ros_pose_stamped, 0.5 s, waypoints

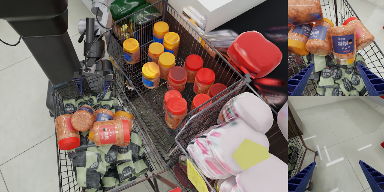R 444 -239 223, 80 8 -59, 13 -99 3, 103. L 245 199 199, 79 -14 -60, -16 -99 3, 103. Camera 781 389 1142, -47 3 -88, 8 100 -1
right_pose: {position: {x: 0.4435, y: -0.2392, z: 0.2226}, orientation: {x: -0.890, y: -0.063, z: -0.451, w: 0.015}}
right_gripper: {position: 0.1034}
left_pose: {position: {x: 0.2448, y: 0.1995, z: 0.1994}, orientation: {x: 0.891, y: -0.064, z: 0.446, w: 0.050}}
left_gripper: {position: 0.1034}

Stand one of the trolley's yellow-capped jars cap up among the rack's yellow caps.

left_pose: {position: {x: 0.2335, y: 0.1692, z: 0.1563}, orientation: {x: 0.908, y: -0.046, z: 0.408, w: 0.077}}
